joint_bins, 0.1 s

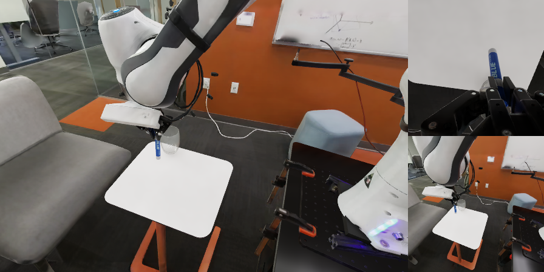R joints 28 32 -21 -109 -3 139 87, 626 49 220, 2 -21 -98, 97 22 -3, 16. Camera 309 429 593, 29 -74 -61, -91 -41 6

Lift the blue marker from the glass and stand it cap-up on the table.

134 128 126 127 125 126 138 1
